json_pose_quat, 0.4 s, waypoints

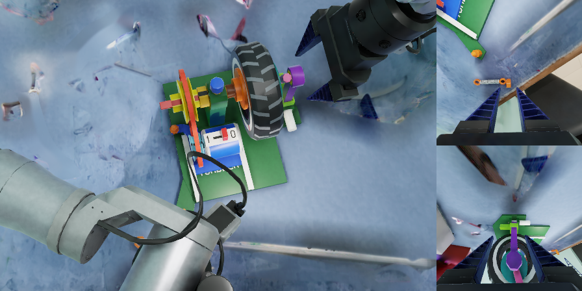R 483 -168 97, -1 32 -95, -98 -21 -6, 74. L 171 32 58, 2 -4 -100, -68 -73 2, 38. Camera 155 -2 858, 27 -3 -96, -1 -100 3
{"right": {"position": [0.483, -0.168, 0.097], "rotation": [0.124, -0.770, 0.617, 0.104], "gripper": 0.074}, "left": {"position": [0.171, 0.032, 0.058], "rotation": [0.016, 0.931, -0.365, 0.020], "gripper": 0.038}}

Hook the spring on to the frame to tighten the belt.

{"right": {"position": [0.483, -0.169, 0.097], "rotation": [0.123, -0.773, 0.615, 0.100]}, "left": {"position": [0.167, 0.033, 0.024], "rotation": [0.014, 0.931, -0.366, 0.013], "gripper": 0.033}}
